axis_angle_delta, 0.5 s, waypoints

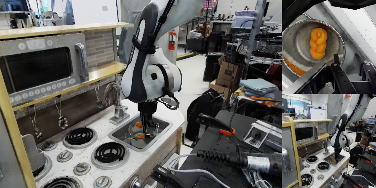R 578 -123 21, 6 -5 -100, -78 62 -8, 32. Camera 202 393 471, 56 -72 -40, -79 -62 0

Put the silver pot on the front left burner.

position: 0.4 -0.2 -4.0; rotation: -0.25 -0.96 0.12 0.4
